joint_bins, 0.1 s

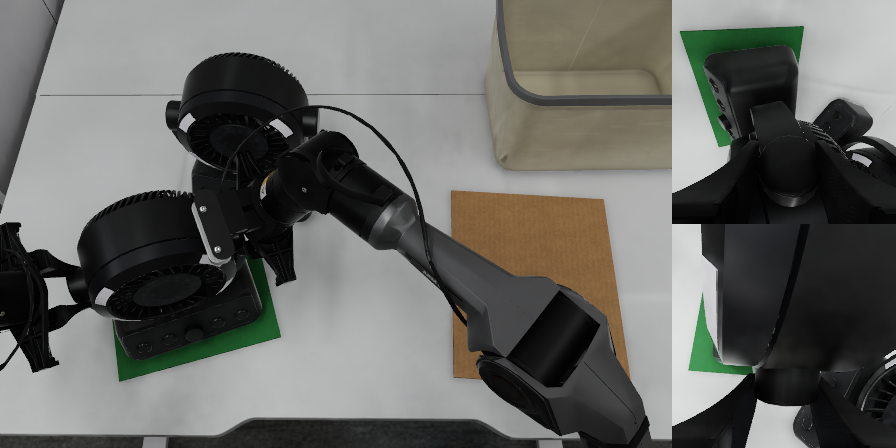R joints 49 127 -120 13 62 -70, 325 138 187, 10 48 -87, 89 35 30, 38. L joints 34 68 -44 -34 62 -61, 246 337 189, 42 -30 -86, 89 33 32, 38. Camera 0 3 854, 45 2 -89, 2 -100 -2

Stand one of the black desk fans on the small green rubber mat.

128 128 128 128 128 128 52 129 128 129 127 128 130 52
